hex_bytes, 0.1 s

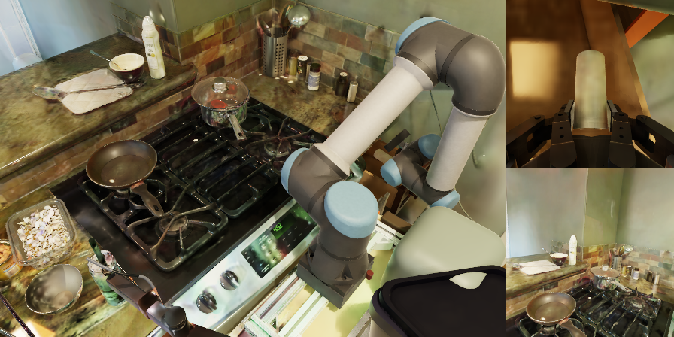R 521 959 1030, -5 80 60, 77 -35 53, 36. Camera 1052, 0 69 72, 100 0 0

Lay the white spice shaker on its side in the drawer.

8147F383780A8197F1BA8
